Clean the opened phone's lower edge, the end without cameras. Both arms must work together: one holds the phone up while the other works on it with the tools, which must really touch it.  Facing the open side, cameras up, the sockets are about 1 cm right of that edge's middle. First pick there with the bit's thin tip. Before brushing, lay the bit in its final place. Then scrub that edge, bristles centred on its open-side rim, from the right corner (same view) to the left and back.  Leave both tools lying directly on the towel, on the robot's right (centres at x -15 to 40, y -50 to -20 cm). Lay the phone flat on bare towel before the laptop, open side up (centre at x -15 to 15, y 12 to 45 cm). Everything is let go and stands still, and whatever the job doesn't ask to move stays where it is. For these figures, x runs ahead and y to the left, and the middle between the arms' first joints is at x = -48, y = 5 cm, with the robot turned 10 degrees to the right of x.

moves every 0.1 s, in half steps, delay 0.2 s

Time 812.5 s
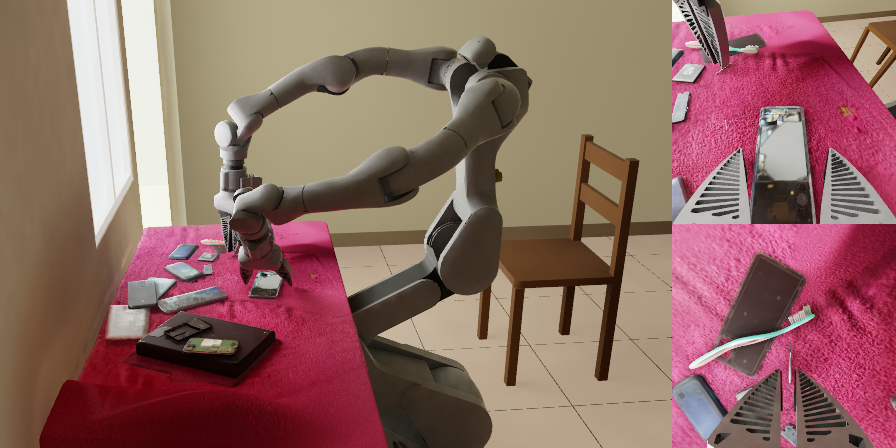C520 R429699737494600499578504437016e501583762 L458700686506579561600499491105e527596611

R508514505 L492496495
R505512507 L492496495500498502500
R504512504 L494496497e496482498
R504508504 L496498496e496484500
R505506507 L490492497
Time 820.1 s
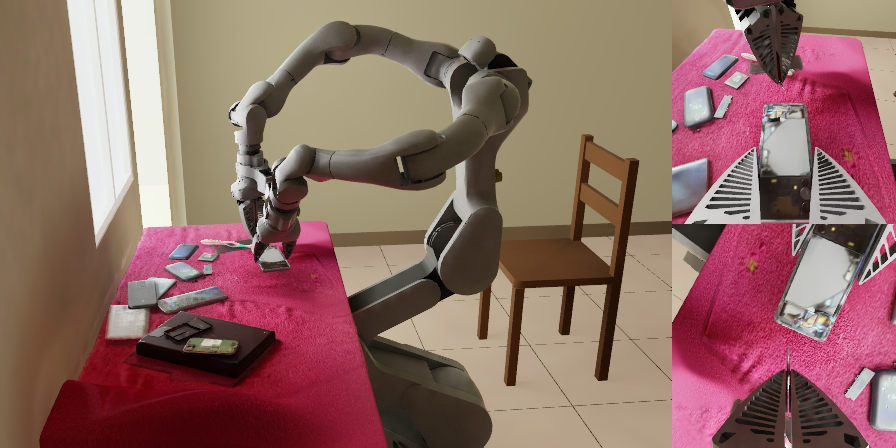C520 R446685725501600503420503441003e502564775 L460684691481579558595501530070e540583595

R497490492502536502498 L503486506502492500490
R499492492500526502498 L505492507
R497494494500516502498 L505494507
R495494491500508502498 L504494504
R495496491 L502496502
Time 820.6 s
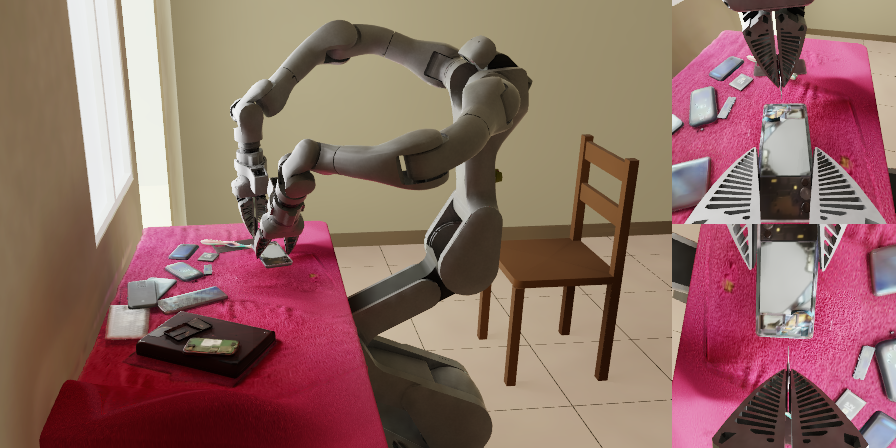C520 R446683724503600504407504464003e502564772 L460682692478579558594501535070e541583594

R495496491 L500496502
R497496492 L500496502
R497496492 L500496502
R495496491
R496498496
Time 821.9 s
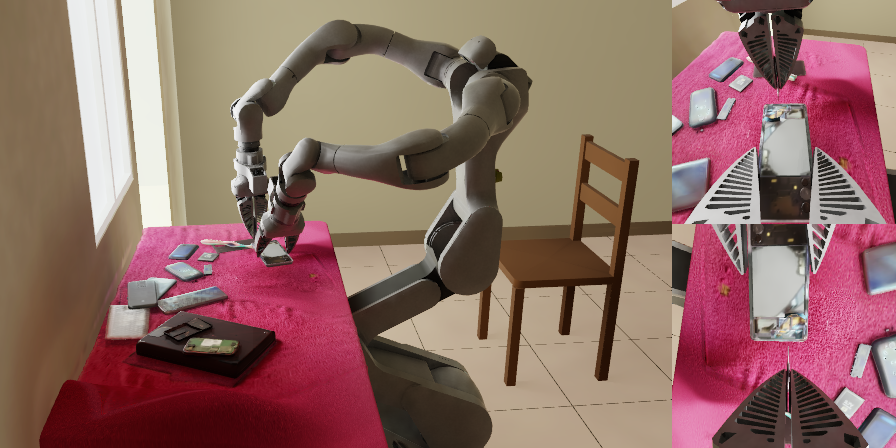C520 R446682723502600504406503465003e502564771 L460681692478578558594501535070e541582594

R505500490
R503500492
R502500496
R502500496
R502500496
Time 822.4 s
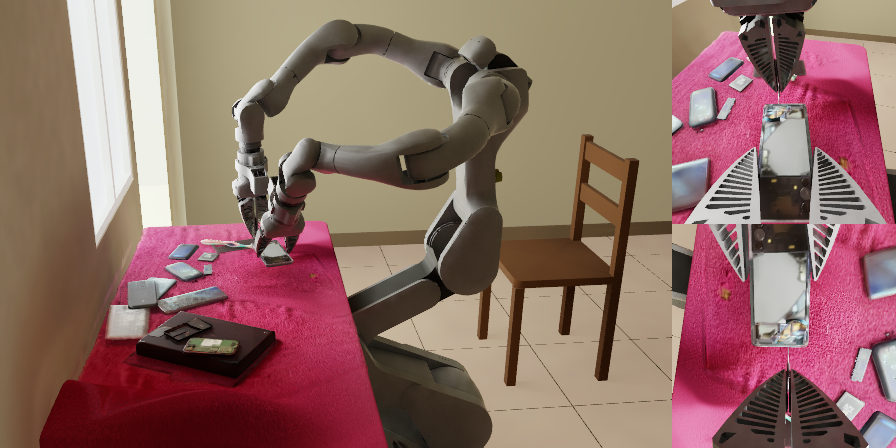C520 R447683721502600504406503465002e502563771 L460681692478578558594501535070e541582594

R502500496
R502500496
R502500498
hold
R500500502
R497500506
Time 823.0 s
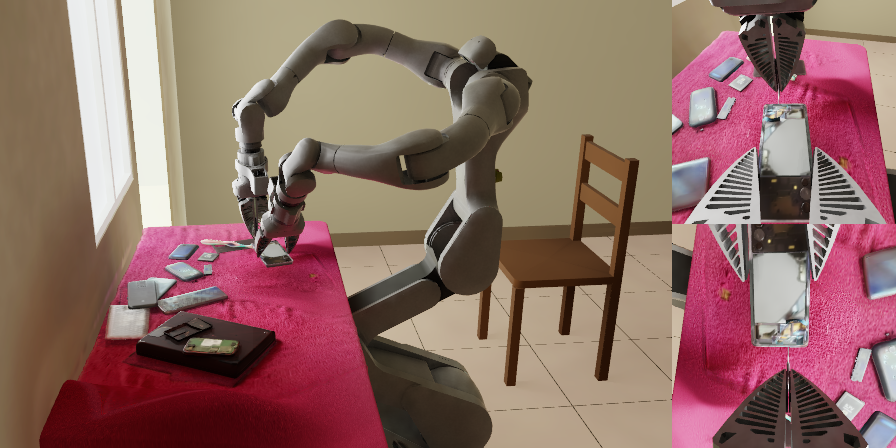C520 R447683721502600504406503465000e502563771 L460681692478578558594501535070e541582594

R497500506
R498500504
R500500500
hold
hold
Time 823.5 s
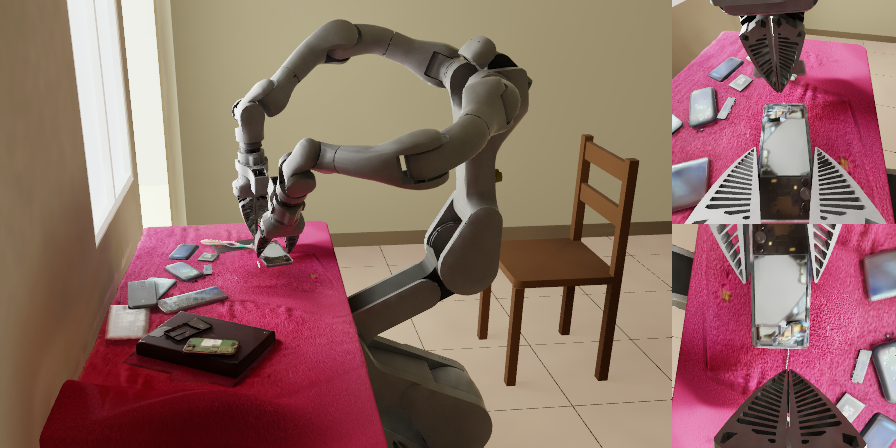C520 R447683721502600504407503465000e502563771 L460681692478578558594501535070e541582594

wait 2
R502500500 L500500498
R504500500 L500500496
R515504495498502500514 L503500490500498500490
R525506495498504500507 L503500486
R539510494500506500506 L504502484
R547512491500506500500 L504502482
R551512491500506500500 L504502482
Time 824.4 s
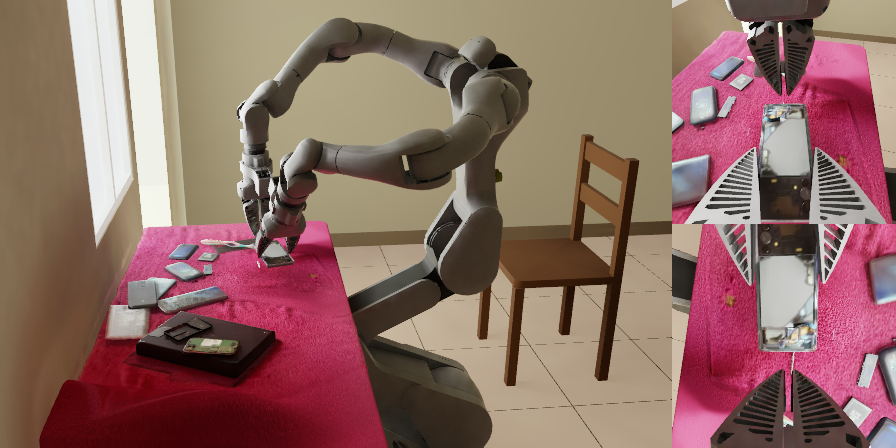C520 R452684719502600503406503467006e502562772 L461681691477578558594501535070e543582593

R551512493498508502500 L504504480
R551512493498508502506 L504504480
R551512495500508500506 L506506481
R551512493500506500506 L506506481
R551512493500506500500e499514512 L506506481
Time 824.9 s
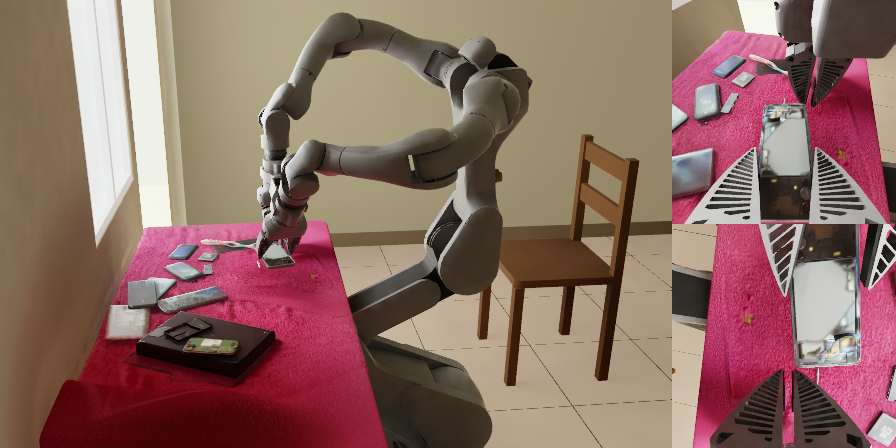C520 R466687716501600502404502473012e503560774 L462680687477578558594501535070e545581591

R551512493500508500506e499518514 L506506481
R557520498500508498505 L506506481
R557520496500506498505 L506506481
R555518494500506500500 L506506481
R555518494500508500505 L506506481
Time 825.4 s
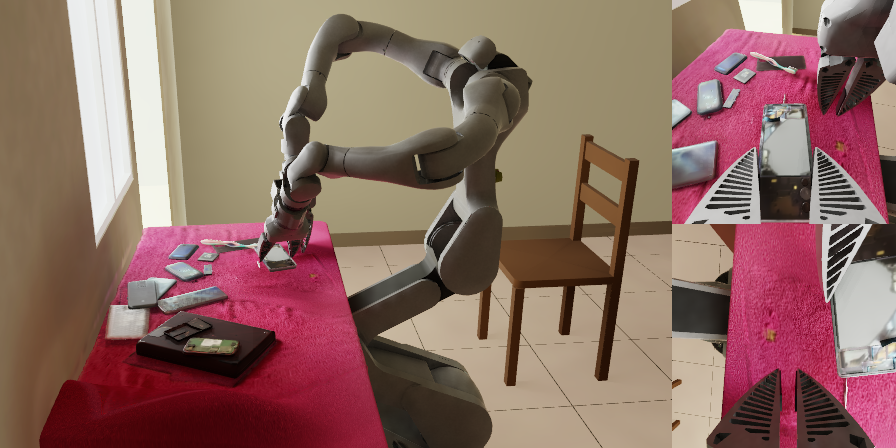C520 R478690713501600501402501478020e502562775 L463680683477578558594501535070e548581589

R557518494500508500505 L506506481498498502490
R555518496500506498506 L506506483
R549516497500504498500 L506506483
R534512498500504500500e497520506 L503506486
R528510499 L505506488
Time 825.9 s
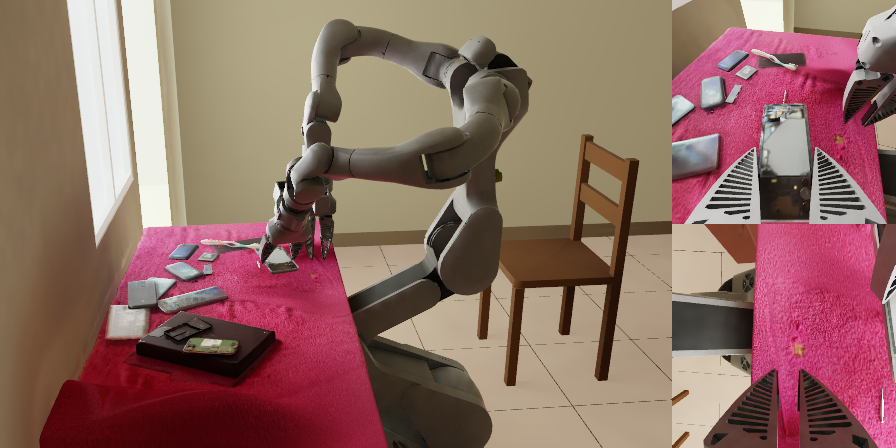C520 R491693710500600500401500484027e502566775 L464680680476578558593502536070e550580588

R528512501500504498500 L505506490
R524510499 L503506490
R518508500 L503506492
R516506500498502500500e500490498 L503506492
R514504499e500486496 L503506492
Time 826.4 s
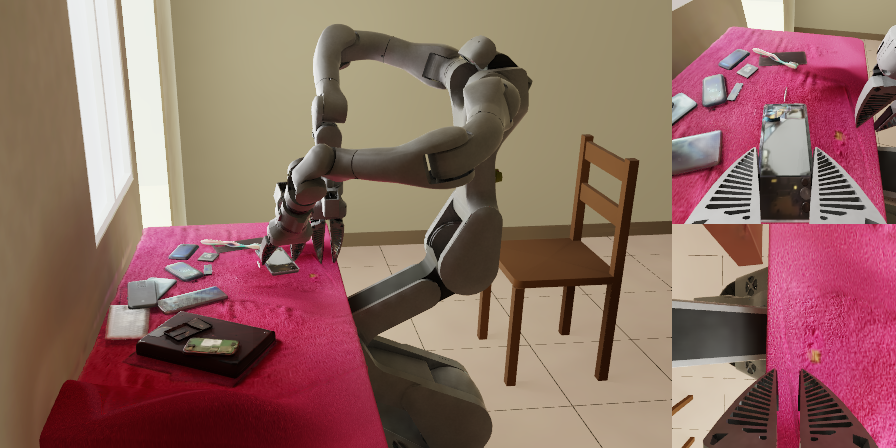C520 R496695710500600500401500486027e502569775 L465680678476578558593502536070e552580587

R506502499 L503506492
R508504499 L503506492
R514506501502502500500 L503506492
R512506501 L503506494
R506504501 L503506494
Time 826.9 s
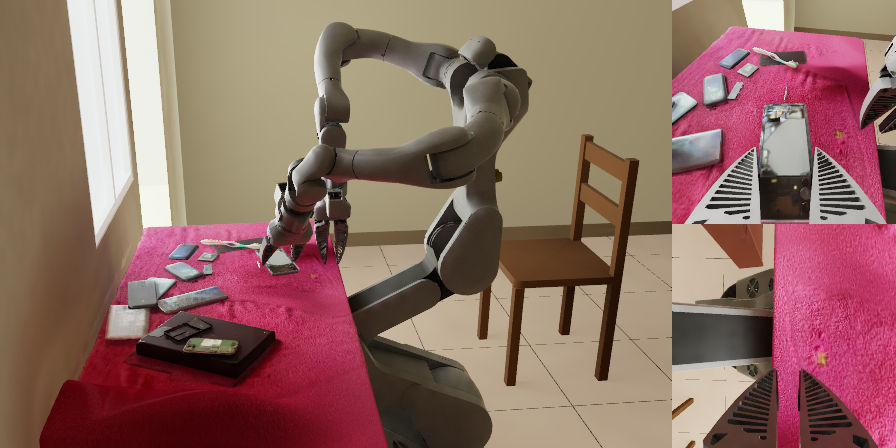C520 R498695709500600499401500488027e502568775 L465681677476578558593502536070e552580587

R504504500 L502506496
R504502500 L502506496
hold
hold
hold
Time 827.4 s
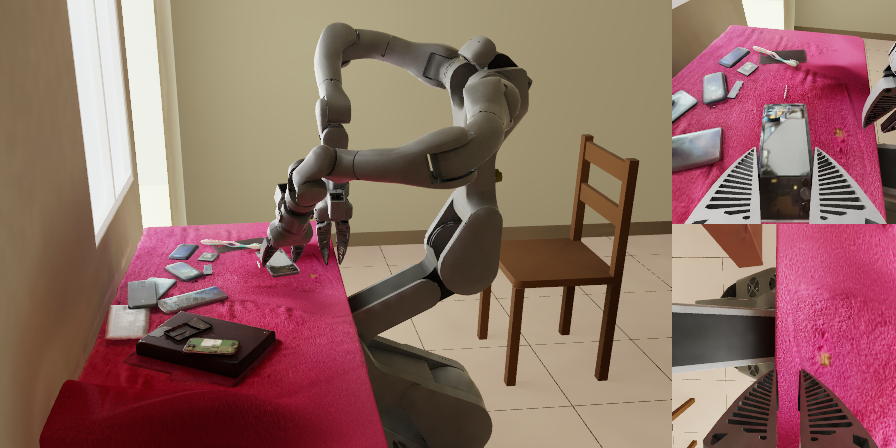C520 R499696709500600500401500488027e502568774 L465681677476578558593502536070e552580587

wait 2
R489500505
R477500510
R454498519500498500500
R435496525498496500500
R456494516
R456494516500500500500
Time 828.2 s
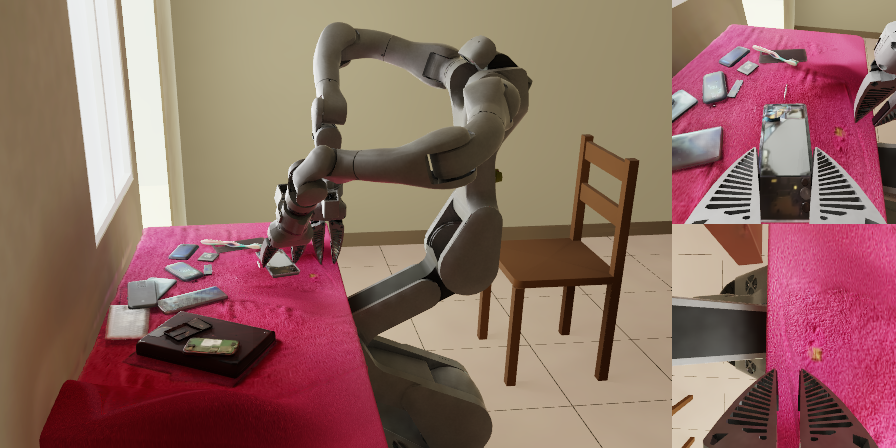C520 R492696712500600500401500485027e502567776 L465681677476578557593502536070e552580587

R439496522500496500500
R427494523
R430496519500496500500
R426498518
R428498517500496500500e500512504
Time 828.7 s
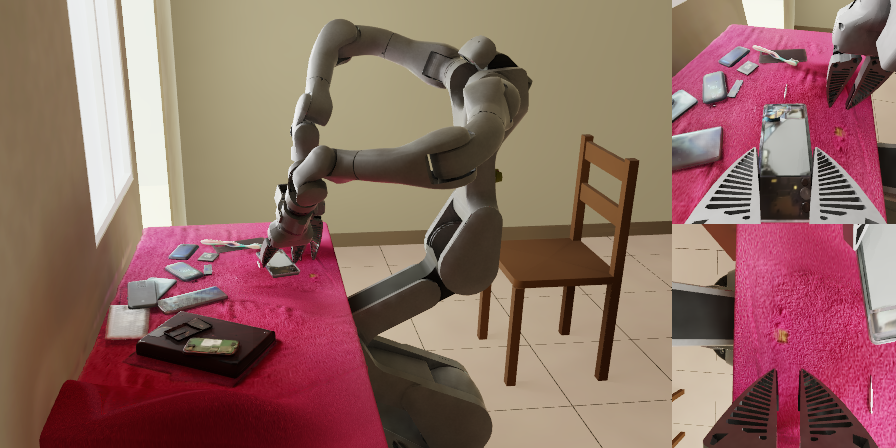C520 R478695717500600500401500483027e503566779 L465681677476578557593502536070e552580587

R428500517500496500500e498518504
R434506513498496500500
R440506512
R463506510
R469506509502496498500
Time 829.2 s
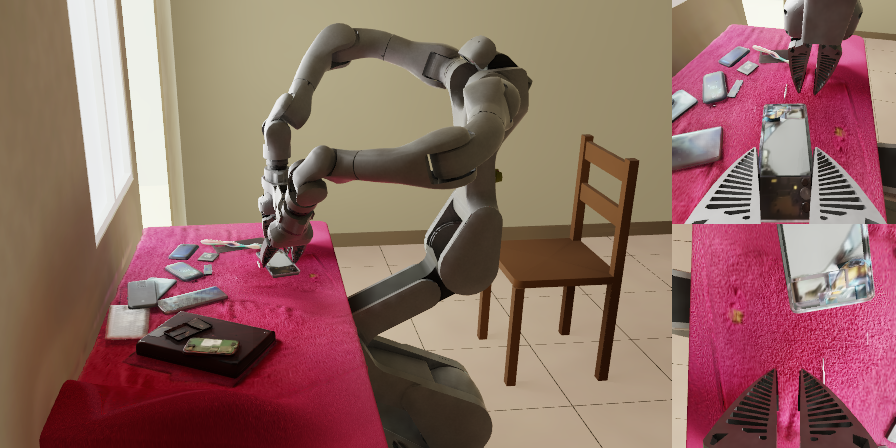C520 R460695720500600499402499480027e502568778 L465681677476578557593502536070e552580587

R469506509
R471506507
R479506510
R483504510500498500500
R487504509
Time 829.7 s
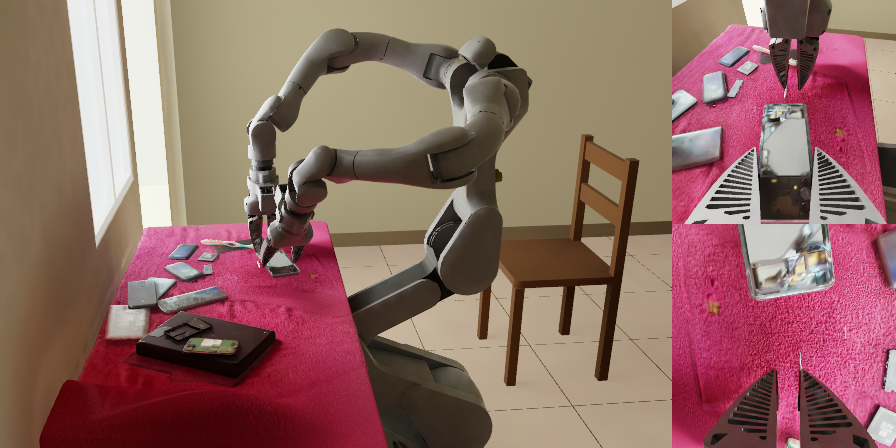C520 R452695721500600499402500478027e502571776 L465681677476578557593502536070e552580587

R491504509
R491504509
R489504507502498498500
R489504509
R491504509
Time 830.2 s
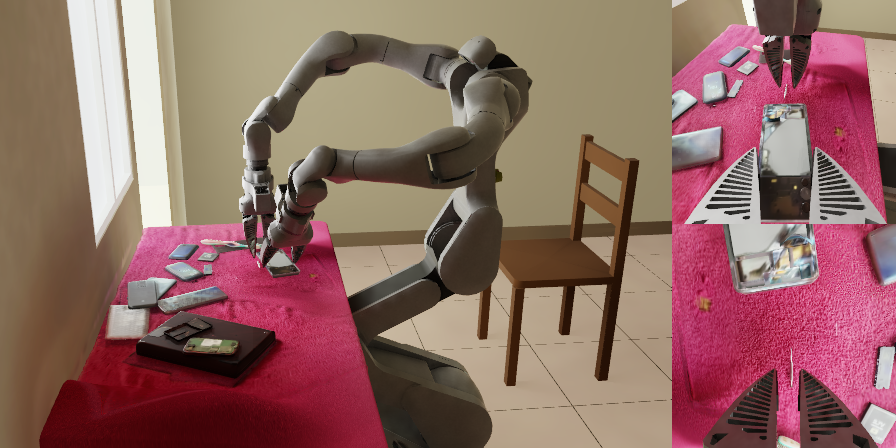C520 R449695721500600499402500478028e501572775 L465681677476578557593502536070e552580587

R495504508
R499504506
R501504508
R501502508
R501502508
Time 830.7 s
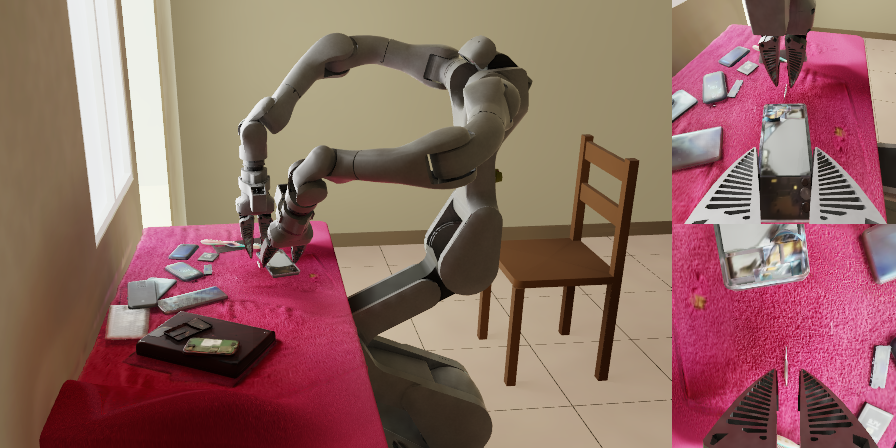C520 R447696721500600499403500478028e501573774 L465681677476578557593502536070e552580587

R502502504
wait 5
R500506502500498500492
R500512502500498500492
R502518500500500500494
R500518500
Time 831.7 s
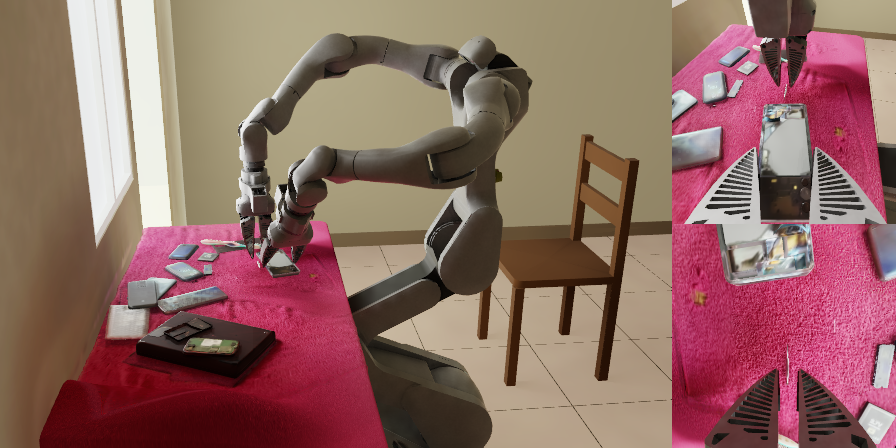C520 R448697722501600500403501476019e501574774 L465681677476578557593502536070e552580587

R498516500
R498514500
R496508498
R496508498
R496510498
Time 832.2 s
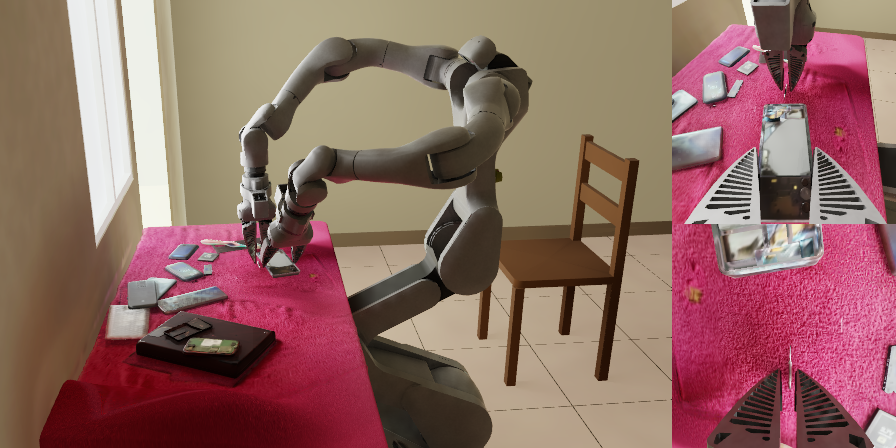C520 R448700722501600500403501477017e501576774 L465681677476578557593502536070e552580587

R498510498
R498508498
R496506498
R496504498
R498502500
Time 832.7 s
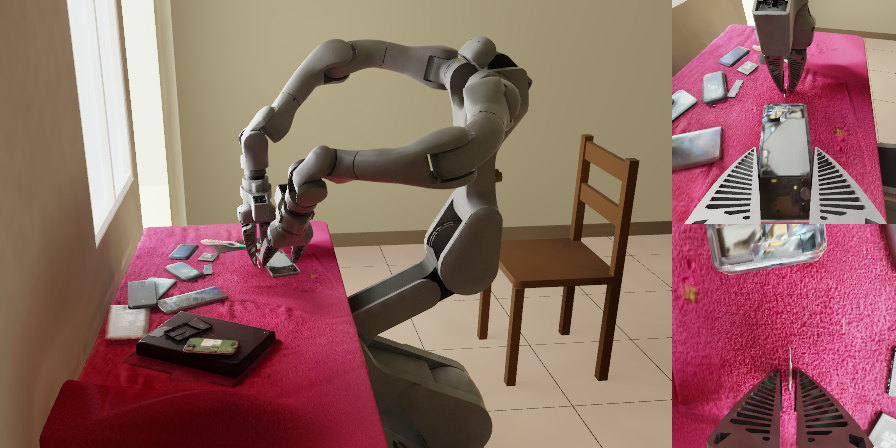C520 R448702722501600500403501477016e501577774 L465681677476578557593502536070e552580587

R498502500500500502493
R498502498500500502493
R498500498
hold
hold
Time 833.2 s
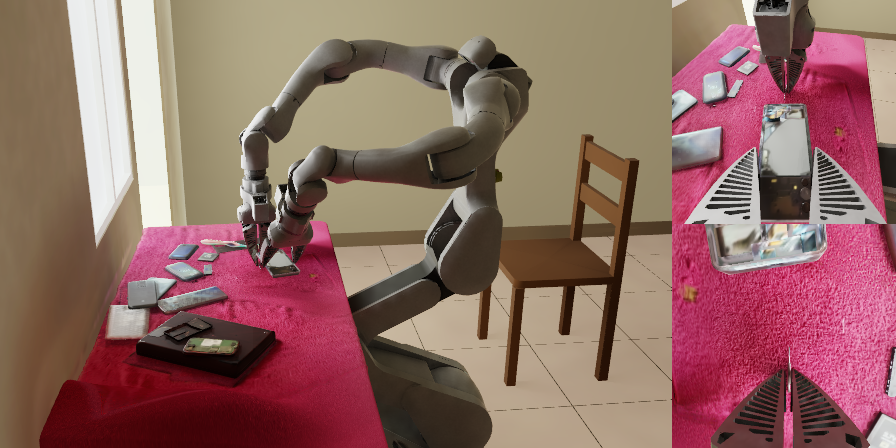C520 R448702722500600500403500476007e501577774 L465681677476578557593502536070e552580587

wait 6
R498500500500502500494
R498500500500502500494
hold
hold
hold
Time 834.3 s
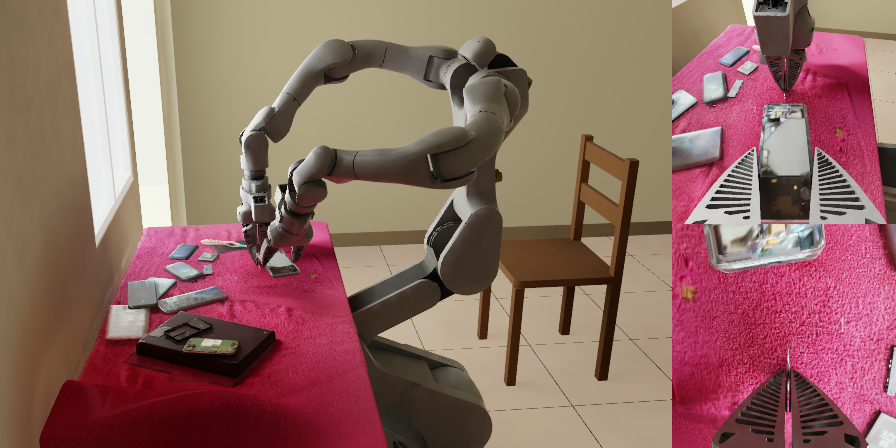C520 R448702723500600500403500477003e501577774 L465681677476578557593502536070e552580587

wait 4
R500500498500500500514
R500500498500500500507
R500500498500500500505
R496500496
R496500496
R496500498
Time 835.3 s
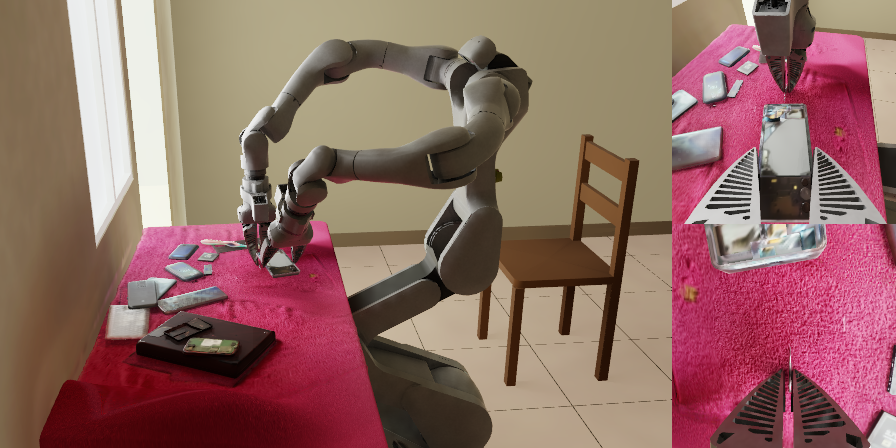C520 R448702723501600500403501477009e501577773 L465681677476578557593502536070e552580587

hold
hold
R498502498
R498502498
R498502498
R498502498
R498502498
R498502498
R498502498
R498502498
R498502498
R498502498
R498502498
R498502498
R498502498
R498502498
R498502498
R498502498
R498502498498498502492
R498502498498498502492
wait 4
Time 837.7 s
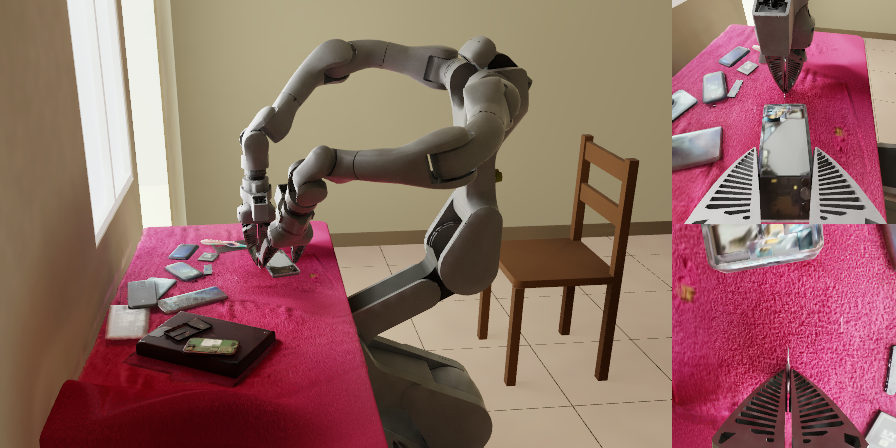C520 R448702722500600500403500477003e501577774 L465681677476578557593502536070e552580587

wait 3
R502496498 L497500506
R502490498 L495500514
R500472500 L489500525500502498490
R494456501500496500498 L486498535500504498490
R492446503500494500498 L484496541
R489446505500492502498 L486496537502504500490
R489456507 L487496527
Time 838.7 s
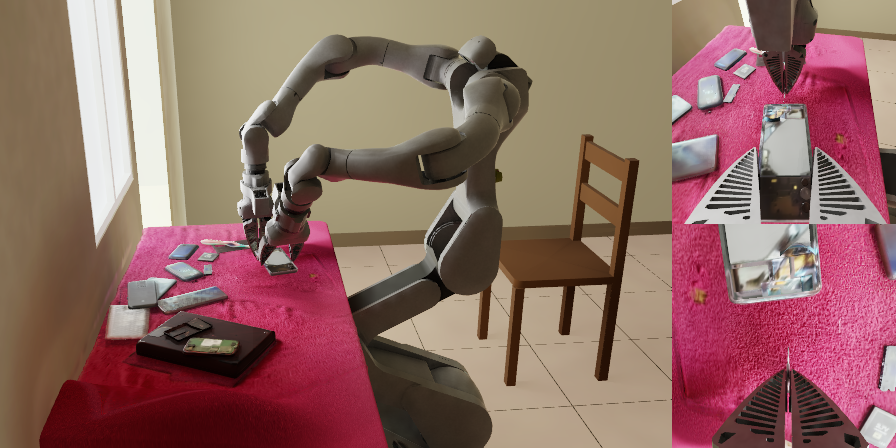C520 R448696722501600499403501475003e501573775 L464682683478578558594501534070e548581589

R491464505500496502498 L488496523
R493468505 L488496521
R495472506500496500498 L488496517500502500490
R495476506 L490494515
R493480505 L491496511
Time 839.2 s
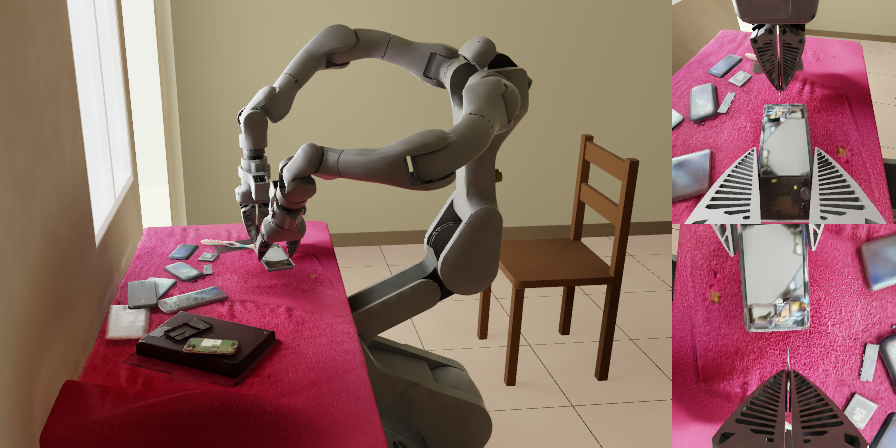C520 R447687722500600499404500471003e502567776 L461682689479578559595501532070e543582592

R495486506502496502498 L493498507
R495488506 L493496505
R496486504e501500508 L493496507
R496484504e501500510 L491496507
R500488502 L491496507
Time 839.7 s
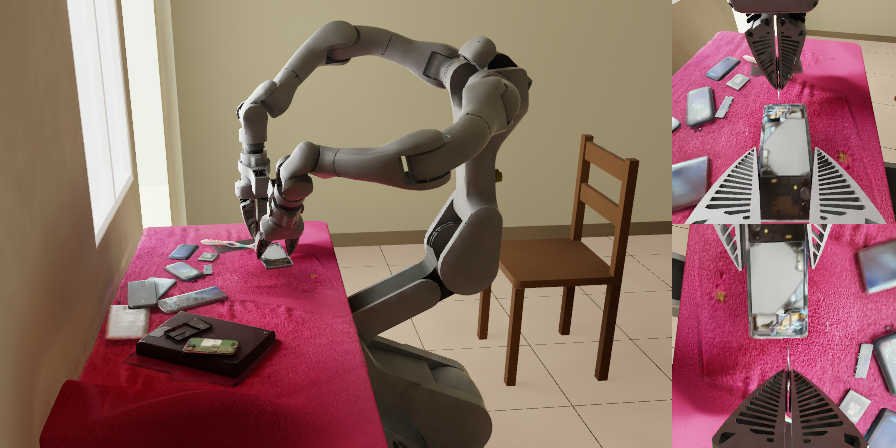C520 R446684723499600500405499469003e502566777 L461682691480578559595501532070e541583593

R500494502 L493496505
R496494500 L494494501
R496494500 L496494500
R496494500 L496496500
R496494500 L496496500
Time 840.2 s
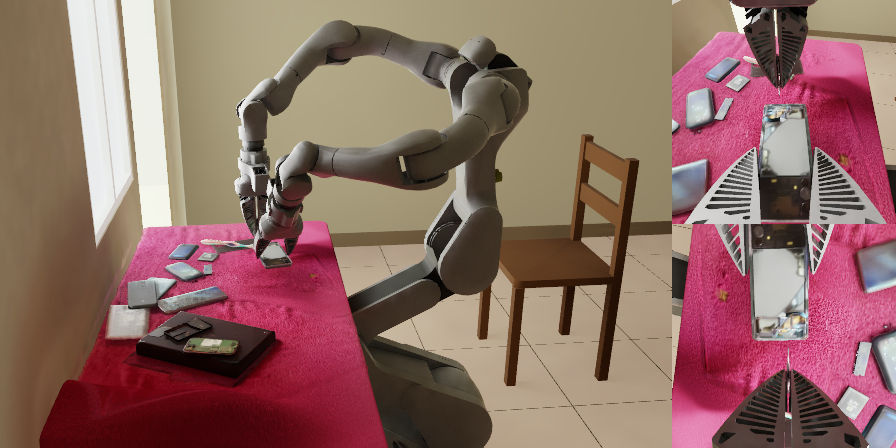C520 R447683723500600500405500470003e502566778 L460682692480578559595501532070e540583594

R496494500 L496496500
R496496500 L496496500
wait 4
R502502498
R505504494
R505504490
R503504488
R505506490
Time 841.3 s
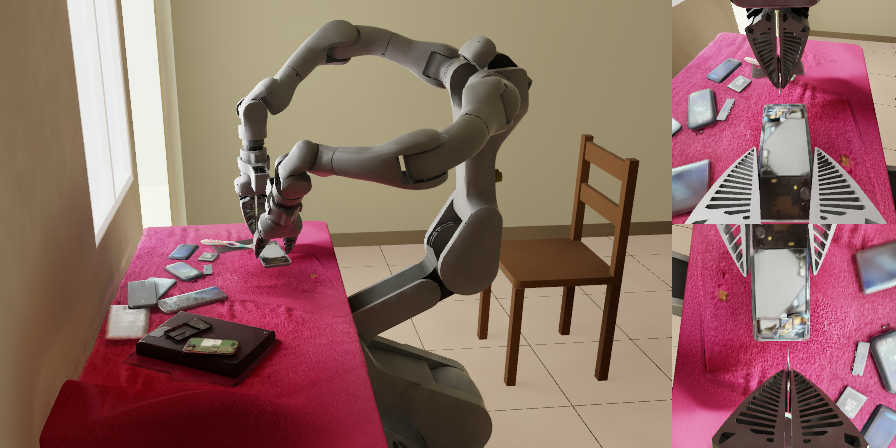C520 R447682723499600500405499469003e502565778 L460681692479578559595501532070e540583594

R505506492
R505506494
R505504494
R502504496
R502506496
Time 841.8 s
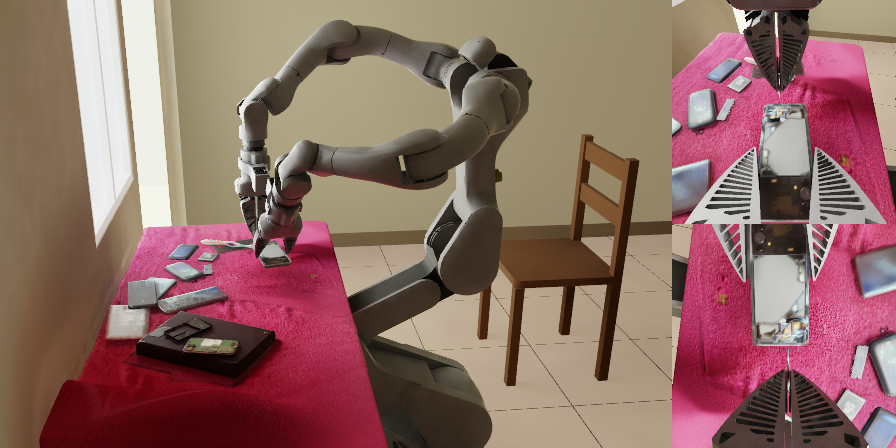C520 R447682721499600500405499469003e502566777 L460681692479578559595501532070e540583594

R504506496
R504504496
R502502498
hold
hold
hold
hold
R500502502
R499502506
R500500504
hold
R500500500
hold
R500500500
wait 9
R498500504
R497500508500498500498
R486508523500494500498
R476516538500492500498
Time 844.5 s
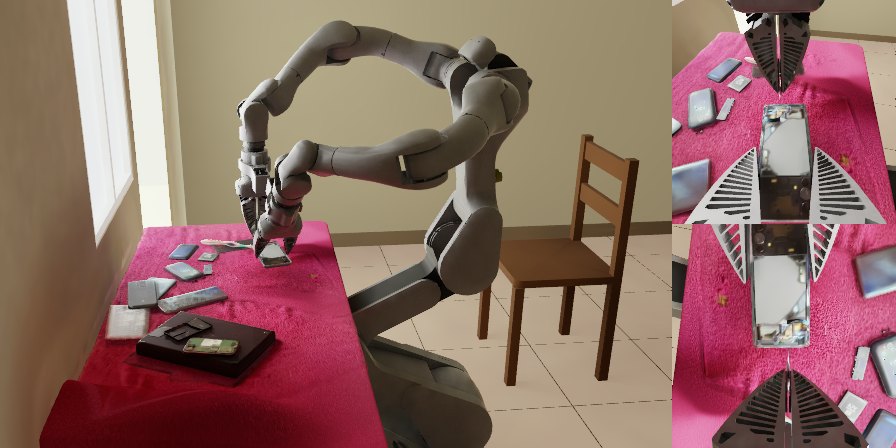C520 R447683721500600500405499469003e502567777 L460681692479578559595501532070e540583594

R464528553502490500498 L502502500
R460534556502488500498 L504502498498498502490
R467530547502490498498 L504502498
R469536545502490498498 L508502497498492504490
R469542545504488500498 L511504495495484506490
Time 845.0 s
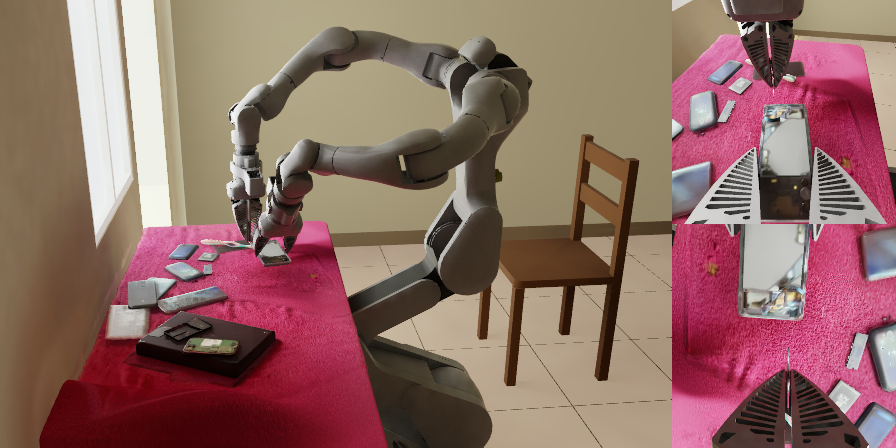C520 R439688730499600499408499460003e502572779 L460681692478578559595502532070e541583593

R476540540504490498498 L517508494496486504490
R485538527502494498498 L519508494493484505490
R492536521 L517506494493478507490
R494532517502496500498 L523508496493482505490
R494522515 L517510494496490502490
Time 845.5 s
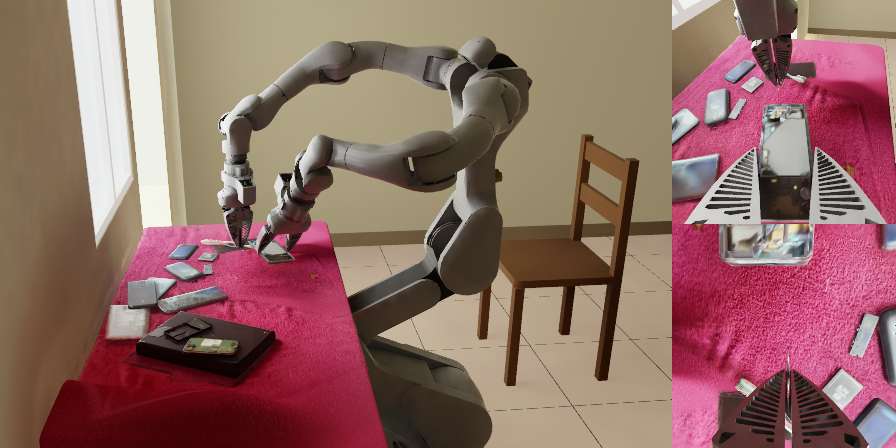C520 R433697737499600500411499454003e502580778 L461679693463577552588510547070e545583591

R499516512 L517506494493484505490
R499514510 L517504494493476509490
R499514510 L524510499493482507490
R497510510 L521510496493486505490
R497506510 L518506500495486506490
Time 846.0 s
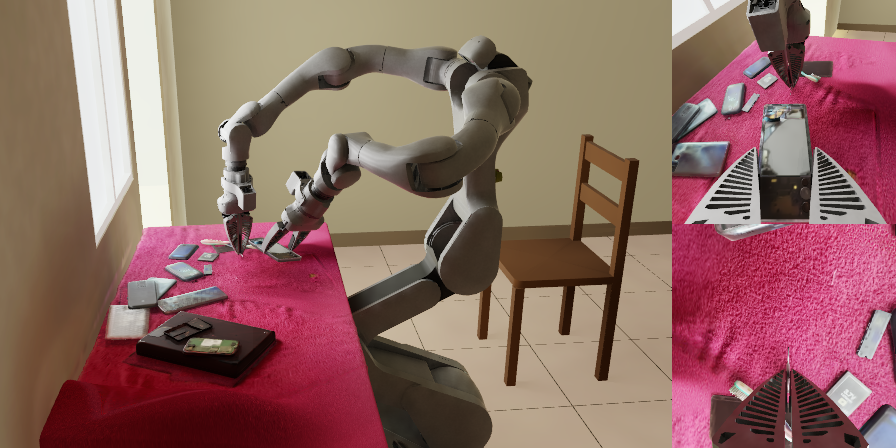C520 R433701737499600500412499453003e502583778 L464679692451577541578518560070e547587590

R499504510 L518504502495484506490e497534508
R499502508 L514504503496488504490e497530508
R499502508 L520514504496492502490
R499502506 L514508501496492504490
R499500506502500500514 L512504503
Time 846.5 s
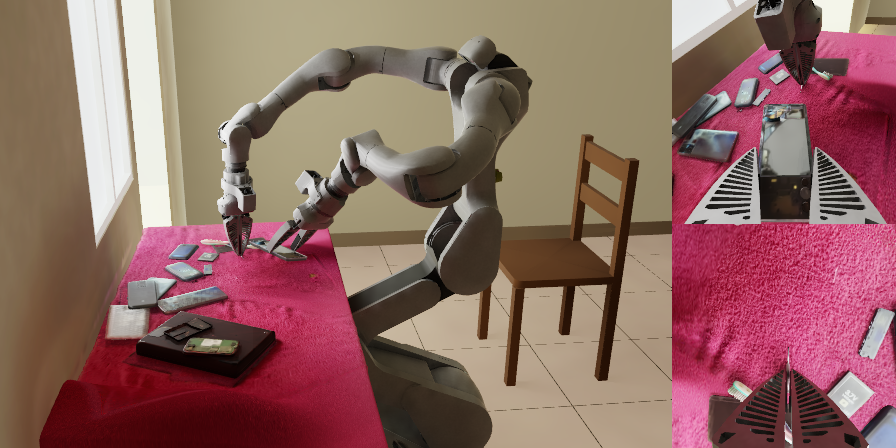C520 R432701738499600501412499453003e502584777 L466679692442575531569525568070e546592591

R500500504502500500514 L508506505
R500500502500500500511 L506506501
L504506498
L504506498
L502504498
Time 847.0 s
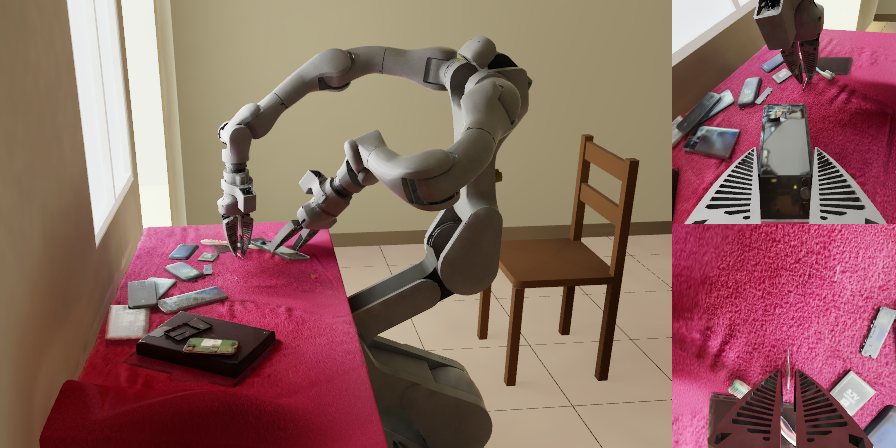C520 R432701738499600501412499452016e502584777 L467679692441575530567526569070e546593592

hold
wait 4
R500490498
R500482498
R493468505502496500500
R491460511502490502500
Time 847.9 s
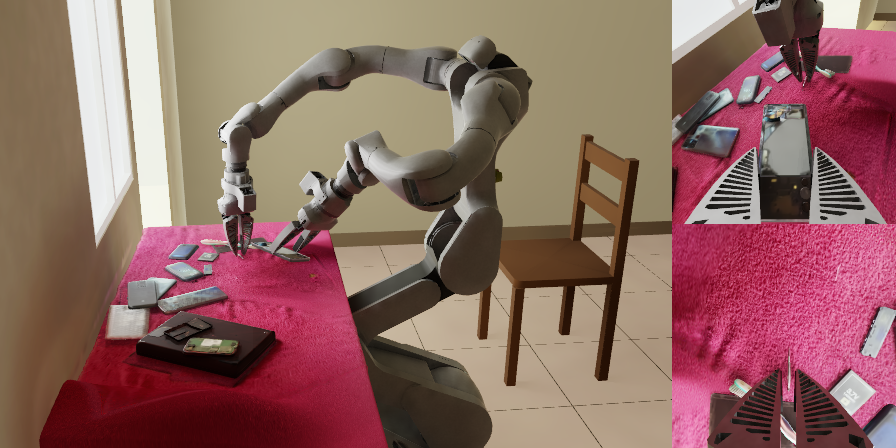C520 R432700738499600501412499452016e502582778 L467680692441575529567526569070e546593592

R482464516501480506506
R478472522501472508506
R473478523503468510506
R473480523503466510500
R473480523503464510500
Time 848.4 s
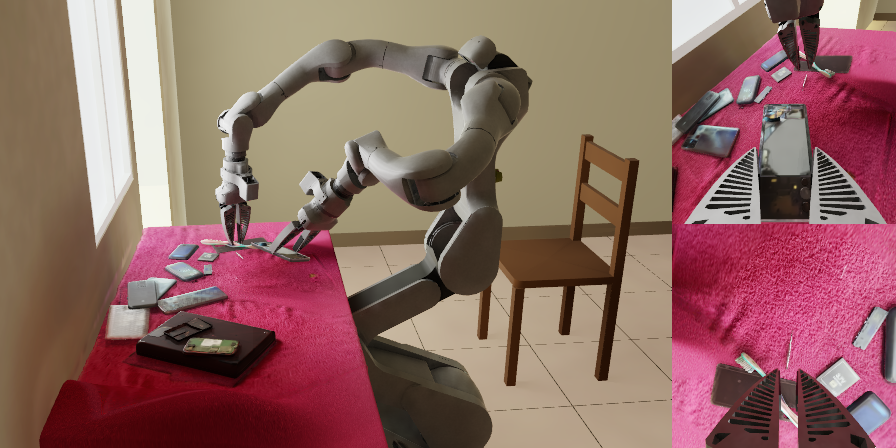C520 R428693744493600503423497436023e503577782 L467680692441575529567526569070e546593592

R473480525505466511500
R473480523505466509506
R474482521507466509506
R473490523507466509506
R478496518505470509500
